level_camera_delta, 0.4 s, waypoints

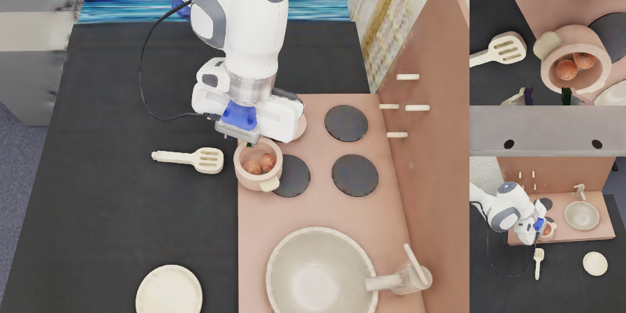R 3 606 345, -11 93 -36, 92 -4 -40, 33. Camera 749, -1 89 45, 100 1 0

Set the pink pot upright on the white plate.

R496526494501502497501
